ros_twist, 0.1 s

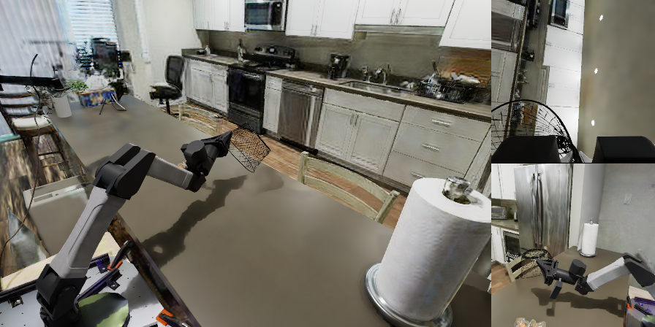R 637 173 211, 80 51 31, -40 7 91, 6. Camera 74 -534 578, 59 65 -48, 75 -66 3

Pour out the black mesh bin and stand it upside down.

twist: {linear: {x: 0.025, y: -0.140, z: -0.001}, angular: {x: 0.06, y: 0.07, z: -0.27}}
gripper: {position: 0.000}
